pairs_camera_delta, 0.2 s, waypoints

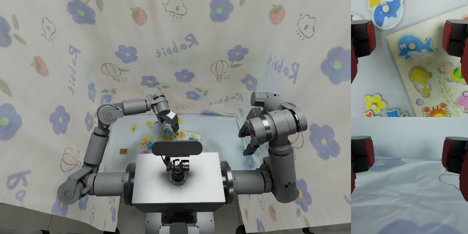R 441 175 1180, 1 54 84, -4 -84 54, 106. L -48 62 1381, 9 37 92, 78 55 -30, 106. Camera 1245, -2 -55 -83

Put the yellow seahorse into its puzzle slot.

R: position x=+0 y=+0 z=+0 rotation rx=-0.1 ry=+0.0 rz=+0.0 | L: position x=+0 y=+1 z=+1 rotation rx=+0.0 ry=-0.2 rz=+0.5 grip=-1
